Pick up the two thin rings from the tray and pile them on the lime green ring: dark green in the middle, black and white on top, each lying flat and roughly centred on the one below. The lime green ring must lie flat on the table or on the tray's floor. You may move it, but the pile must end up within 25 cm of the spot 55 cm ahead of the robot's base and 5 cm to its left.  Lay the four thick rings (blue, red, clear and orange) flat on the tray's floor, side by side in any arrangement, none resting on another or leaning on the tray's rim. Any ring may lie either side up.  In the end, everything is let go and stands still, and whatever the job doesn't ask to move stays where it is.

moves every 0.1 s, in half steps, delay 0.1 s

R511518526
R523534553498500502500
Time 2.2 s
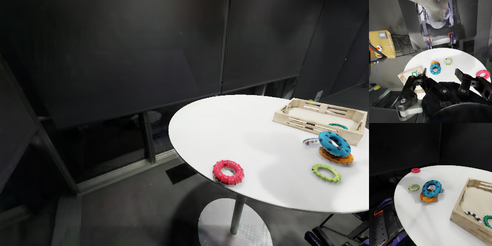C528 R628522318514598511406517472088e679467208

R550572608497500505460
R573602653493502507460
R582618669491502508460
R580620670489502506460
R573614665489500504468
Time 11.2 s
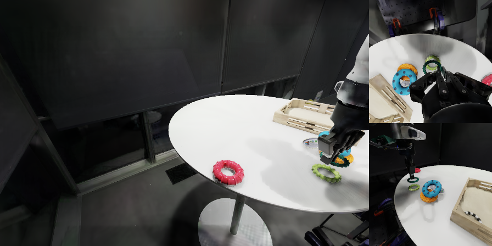C528 R600579329500600501404500471012e659445252

R495502505498506500490
R495502505
R495500503
R493500504
R494500501
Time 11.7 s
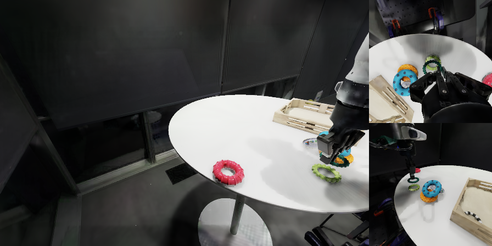C528 R600579330500600500404500473012e659445252

R494500499
R497500496
hold
hold
hold
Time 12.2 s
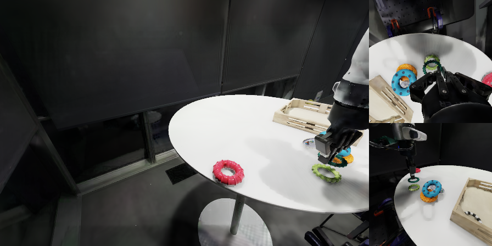C528 R599579330499600500404499473012e658445254

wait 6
R501518496
R502536491
R501548494
R499556496
R498548498
R496540501
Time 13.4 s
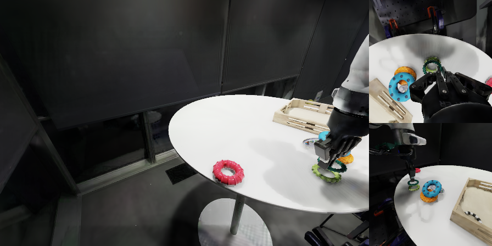C528 R599585329500600499404499474012e657445257

R496528503
R496518503
R498512502
R499508504
R499506504
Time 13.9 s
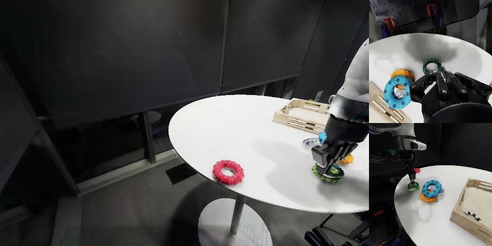C528 R599587329500600499404499474012e655445260

R500506502
R500506500
R502504500
hold
R505500503
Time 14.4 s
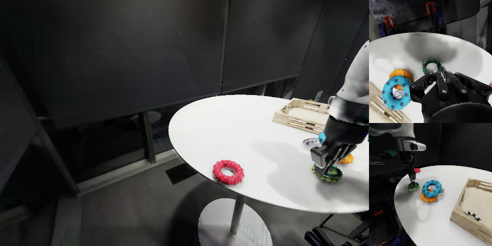C528 R599588329499600499404499474012e654445261

R505500503
R503500504
hold
hold
hold
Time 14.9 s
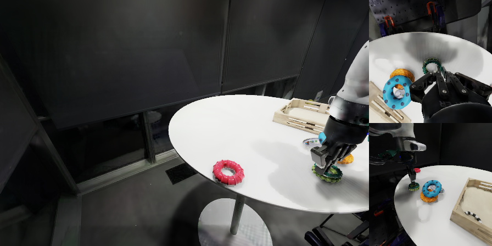C528 R599588329500600500404500473012e654445261

hold
R500498500500500498514
R500498500500500500508
R500498500500500500508
R500496500
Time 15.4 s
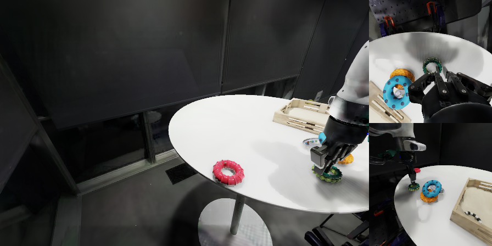C528 R599588329500600500404500473020e654445260

R500480500
R500466500
R505438503
R511412506
R533398522500494500500
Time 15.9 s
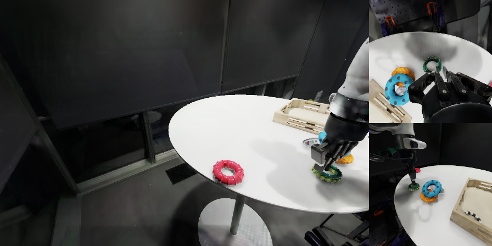C528 R599585330500600500404500474020e656445258

R554394534500490500500
R587412558498482500514
R610432574498478500514
R630460591496474501511
R640478599496470499500
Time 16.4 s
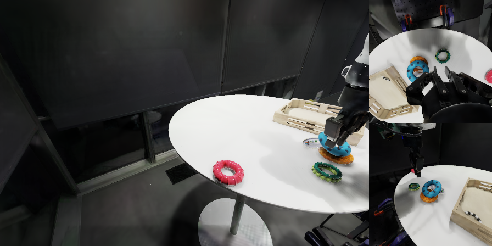C528 R614570342500600503406501467034e663446250

R641494603494468499500
R637502603494468499500
R633508606494468499500
R632512611494468499500
R630512613494470499500
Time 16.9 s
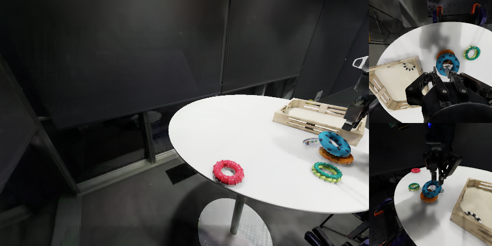C528 R641569360499600502412500452034e664445257

R631514617495470497500
R622518612495470497500
R615522610496472499500
R585524587496478501500
R559524570496484503500
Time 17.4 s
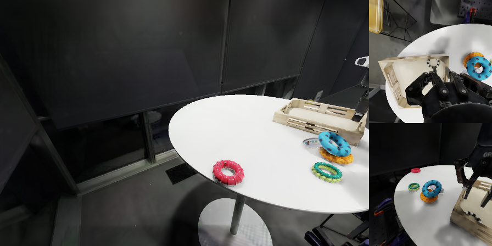C528 R665571378502600501421502439034e662446272

R527522546496490503500
R508520531499492504500
R498512521499494504500
R495504515501496506500
R494500513501496506500
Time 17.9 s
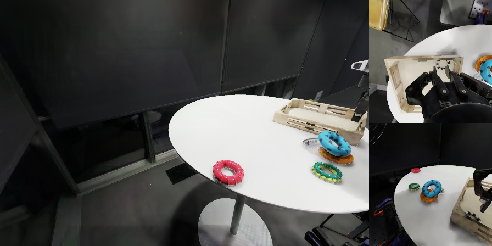C528 R669575382503600499423501436034e660448280

R494496511501496506500
R494496509501496506500
R494498509501496506500
R496498509
R499500506
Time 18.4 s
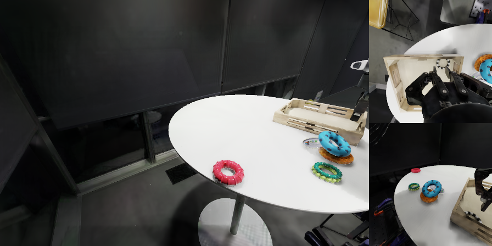C528 R669574383500600500424500435034e660448281

hold
hold
R496500499
R496500499
hold
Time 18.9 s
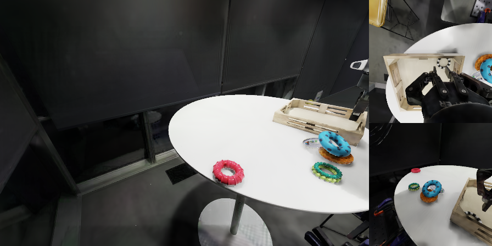C528 R668575384500600500424500435034e660448282

hold
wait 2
R498534498
R493568497
R496592499
R498604498
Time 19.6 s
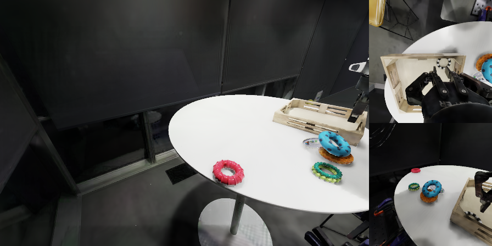C528 R668580384499600500424499436034e659449285

R500584498
R498558498
R498532498
R496514501
R496504501
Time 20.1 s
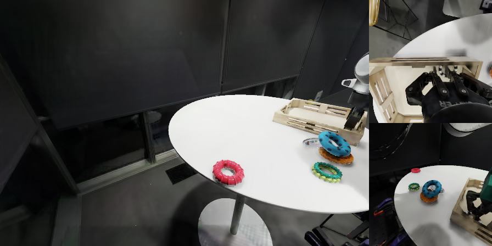C528 R668591384501600498424499436034e656452293

R496502499
R496502499
R496502499
R497502496
R499502496
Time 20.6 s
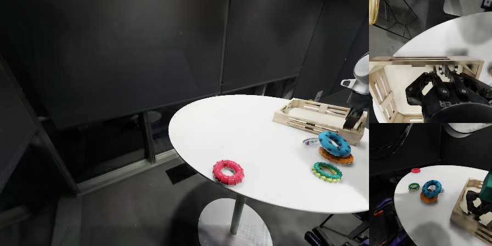C528 R668591384500600499424500435034e656452293

R501500496
R501500496
hold
R500496498
R498496498
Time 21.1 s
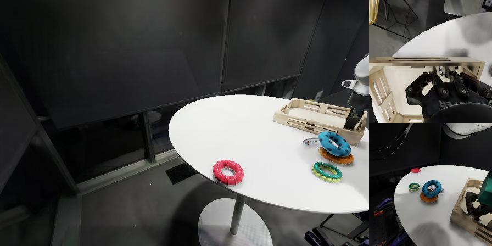C528 R668592384500600500424500435034e656452293

R498496498
R498496498
R500496498500502500467
R500498498500502500467
R500498498500502500470
R500500498500502500480
R500498500500502498489
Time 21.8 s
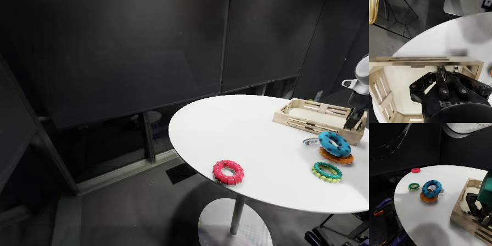C528 R668592384500600500424500435011e657452292

R500498500500502498490
R496476503500502498490
R493454505
R476412501500492498490
R460376494498482498490
R440370475498476498490
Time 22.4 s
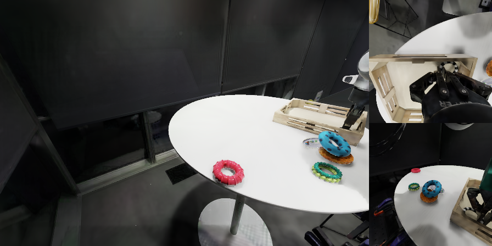C528 R666586385499600501425500434011e658451288

R427378459498472498490
R412408434497468496490
R401436413497466495490
R389466391497464495490
R380484379497462495490
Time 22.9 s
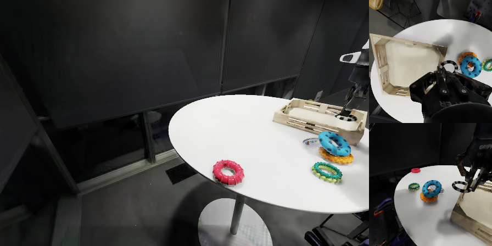C528 R649567377498600501439500421011e661446271

R376500369499458494490
R376506366499458494490
R378512369501456496490
R381512375501458496490
R388522386504460497490
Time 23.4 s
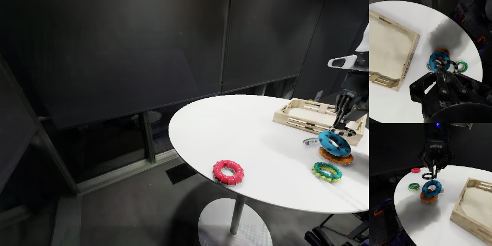C528 R623567354499600499462499407011e663445257

R392530397504462499490
R418538425502472500490
R441544448500482500490
R471538477500492500490
R487532498
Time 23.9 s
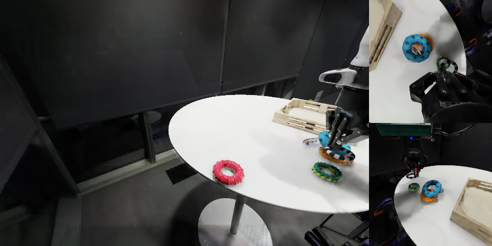C528 R607574336501600500483500401011e664445252

R493522507
R494516509
R494510509
R494508509
R494506509
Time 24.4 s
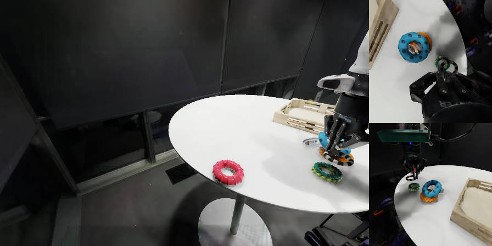C528 R607576336501600500483500401011e663445254

R494506509
R493506507
R495504507
R495500507
R495498505
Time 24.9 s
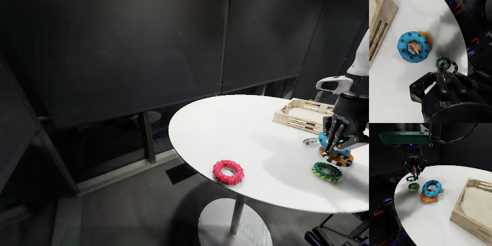C528 R606577336501600500483500401011e662445255

R496496503
hold
hold
hold
R501498496
R501498496
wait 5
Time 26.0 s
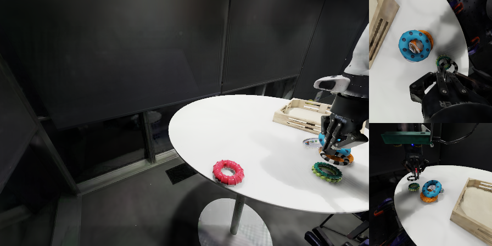C528 R606577337500600500483500401011e662445256

hold
hold
hold
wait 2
R500528500
R498556500
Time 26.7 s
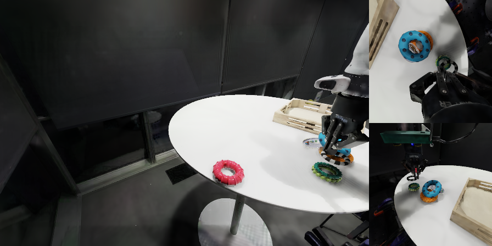C528 R606576337501600500483500401011e662445256

R498564500
R496566503
R497550505
R495536507
R495524507
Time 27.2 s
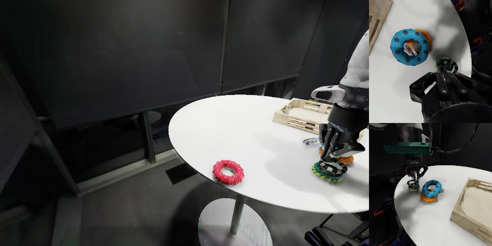C528 R606584336501600499483499401011e658445260

R495516507
R495512507
R495512505
R496512503
R498510500
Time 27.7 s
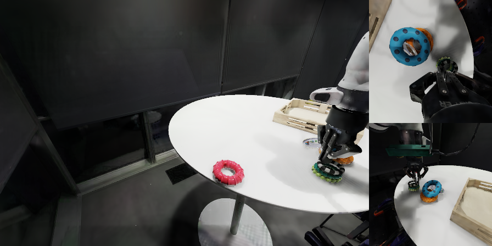C528 R606585337501600500483500401011e657445262

R500508500
hold
hold
hold
hold
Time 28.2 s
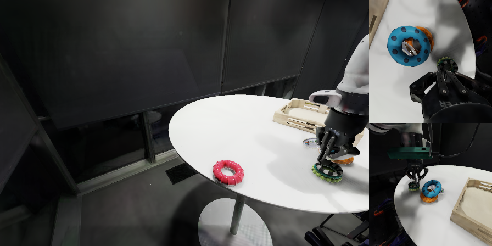C528 R606586337501600500483500401011e657445263

R500496500500500502522
R500496500500500502522
R500496500500500502522
R502494498500498500512
R502482498
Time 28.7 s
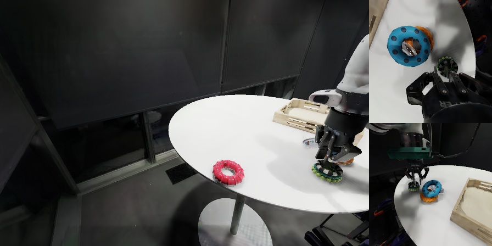C528 R605586337500600500482500402034e657445262

R502468498
R504442501
R511420502
R526406517504498501500
R541400533509498504500
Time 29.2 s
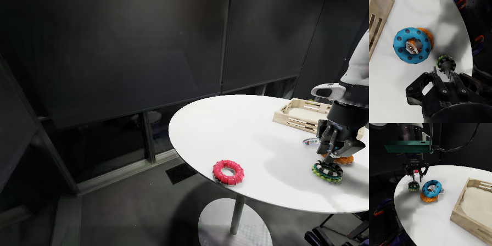C528 R605580338499600501482501402033e660445259

R572422557513498506512
R601444576515498505512
R619464589515496505510
R626476593517496505500
R601482578515496501500
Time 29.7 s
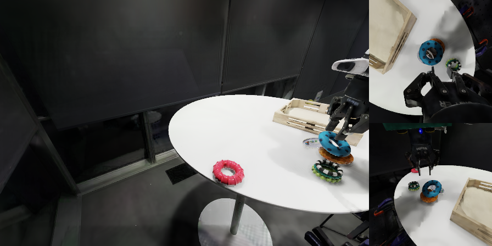C528 R619567351491599510481508402045e668446250

R575486559512496500500
R544490536507496496500
R528490527505496495500
R520492520503496495500
R518492517503496493500
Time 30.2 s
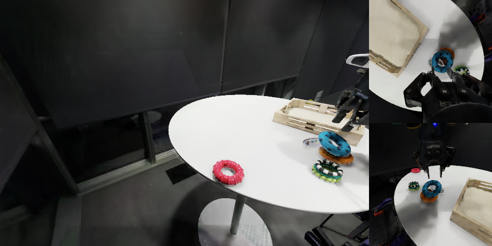C528 R627566357489598514480511403045e670446250

R517494515503496493500
R517494515503496493500
R517496515503496493500
R517496515503496493500
R514496511501496496500
R510498508
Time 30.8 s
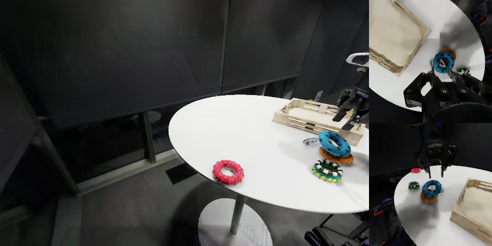C528 R629566358490598515482513403045e670446250

R505500505
R502502502
hold
R500504498
hold
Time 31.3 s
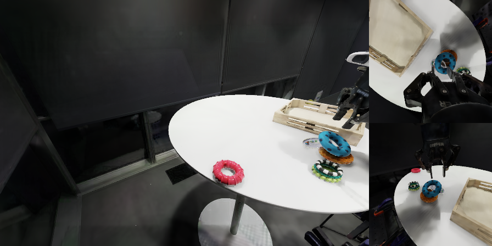C528 R629566359491598515483513402045e670446250

hold
hold
hold
hold
hold
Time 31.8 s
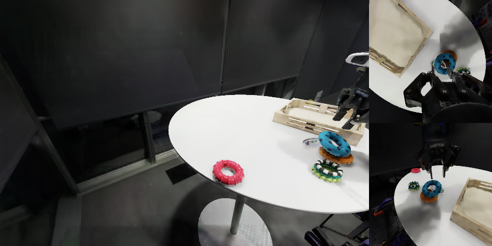C528 R630566359491599514483513402045e669446252

R491528506
R484556513500502498500
R483578516
R483590516
R486576513
R487556509
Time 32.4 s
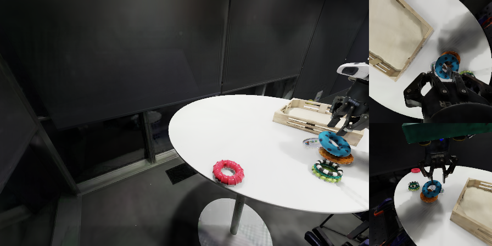C528 R629576361494599513484512402045e665445259

R489532506
R489516506503502505500
R489506506504502507500
R491502506504502507500
R491500506503502505500
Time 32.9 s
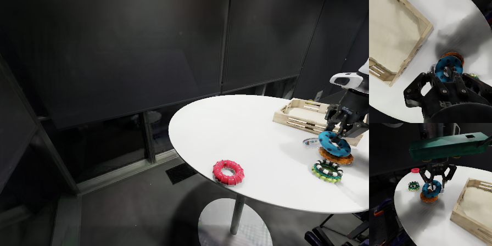C528 R628580361494599513484511402045e662445265

R493500505503502505500
R491500504503502505500
R493502504
R496504501
R500504498
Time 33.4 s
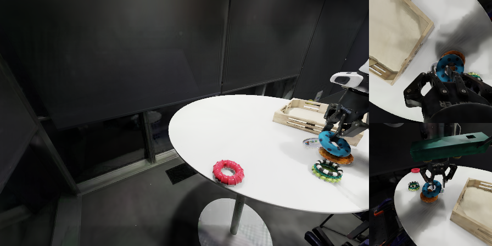C528 R627580362492599514483512402045e662445265

R501504496
R501502496
R499500496
hold
hold
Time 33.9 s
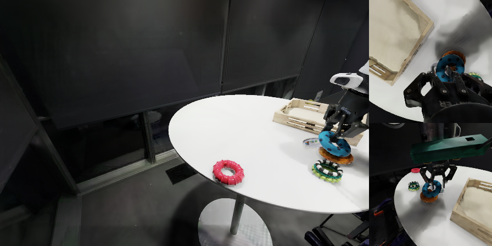C528 R627581362492599514482512402045e662445265

hold
R500498498500500500460
R500498498500500500460
R500498498500500500460
R500498498500500500469
R500496498500500500470
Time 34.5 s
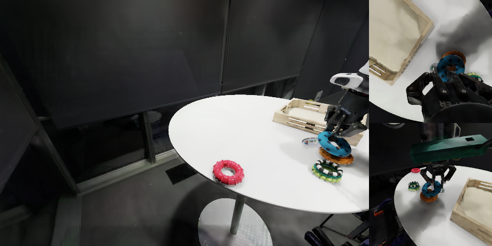C528 R627581362492599514483512402030e662445265

R500496498500500500470
R501474496500500500470
R505452493
R514430532495506497490
R525412573489510494490
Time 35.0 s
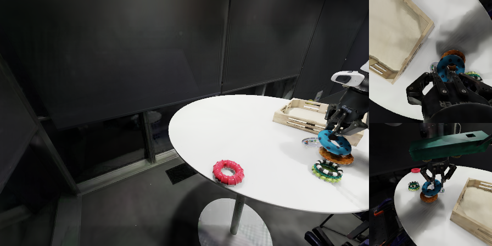C528 R627577362491599514482512402030e662445265

R538422629482518489490
R544442673475524487490
R545476695471528485490
R539506706466528482490
R535524707466526482490
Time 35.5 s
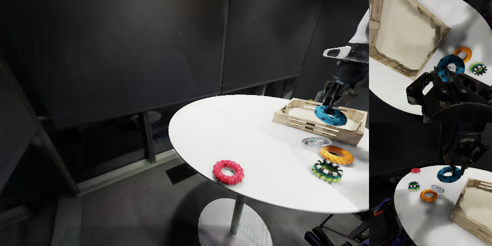C528 R633562385494600505470503405030e657448276

R532530706466526482490
R530534694468524484490
R528534682470524483490
R525556648473522485490
R519576618475520487490
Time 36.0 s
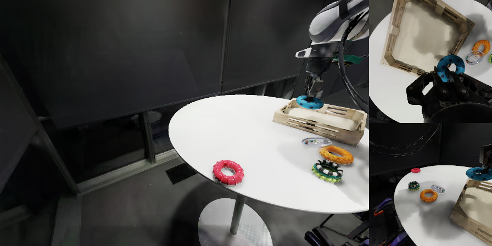C528 R639565416501599489457490410030e645462306

R515604575480516490490
R511620545484512493490
R505608517489510496490
R502586502493508497490
R500556502498508498490
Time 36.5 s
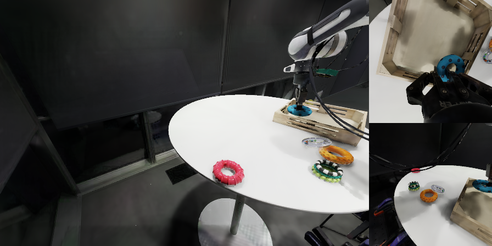C528 R641583423504598480452484413030e642477322

R498536500500506498490
R500524500500506500490
R502520498500506500490
R502520498498506498490
R501518496498506498490
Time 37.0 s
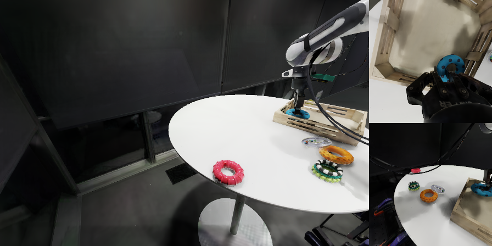C528 R641586423504598481452485413030e641479323

R502518498498506498490
R502518498498506498490
R502516498498506498490
R502516498
R504510499
R504504501
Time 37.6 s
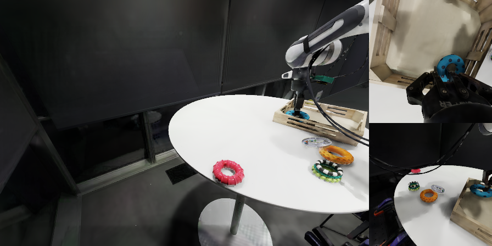C528 R641588422504598479450484415030e641479323

R503500504
R503498504
R501496504
R501496504
R503496504
R502498502
hold
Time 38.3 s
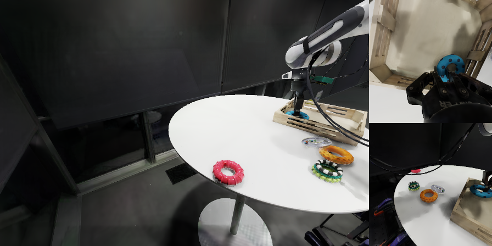C528 R641588423504598480450484415030e642479324

hold
hold
R500500500500500500515
R500498500500500500515
R500498500500500500515
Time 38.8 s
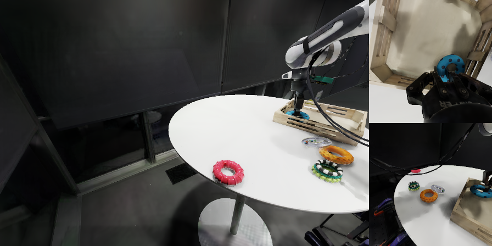C528 R641588423505598480450485415037e642479324

R500498500500500500508
R500484502
R499468504
R493448497
R489430486
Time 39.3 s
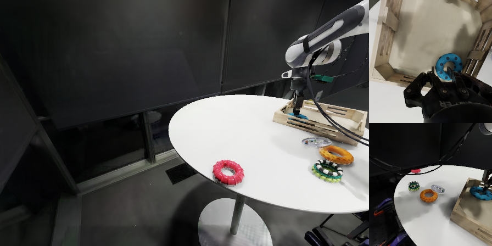C528 R641585425505598481450486414045e641478323

R472426438493502497500
R455428397491504494500
R437440347487506488500
R426452309485506485500
R428462292484506483500
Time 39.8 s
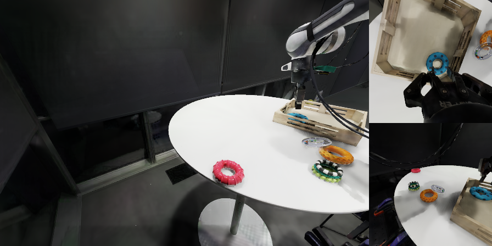C528 R633575413510597477447485416045e640470315

R436470288484506483500
R450484298485506485500
R460494310487508486500
R482510347490506490500
R497522382493504493500
